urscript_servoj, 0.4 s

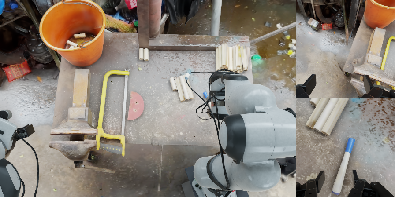R joints -17 -4 -1 -168 90 167 -127, 302 -428 49, 33 13 -93, 36 -93 0, 57. L joints 3 -64 7 -160 2 123 6, 344 355 397, 47 -2 -88, 1 -100 3, 90. Camera 3 -8 1372, 31 -10 -95, -30 -95 0
servoj([-0.3033, -0.0726, -0.0122, -2.9373, 1.5643, 2.9200, -2.2197]) # right
rq_move(93) # right
servoj([0.0552, -1.1216, 0.1305, -2.7954, 0.0424, 2.1477, 0.0989]) # left
rq_move(0) # left

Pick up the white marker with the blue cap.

servoj([-0.3053, 0.0562, -0.0241, -2.8666, 1.7407, 2.9141, -2.4190]) # right
